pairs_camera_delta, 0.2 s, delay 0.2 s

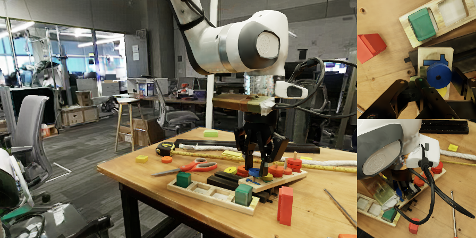R 184 119 533, -4 99 13, -52 -13 84, 35. Camera 298, -3 -98 -22

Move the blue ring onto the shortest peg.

position x=-4 y=-3 z=-3 rotation rx=+0.1 ry=+0.0 rz=-0.1 grip=-35
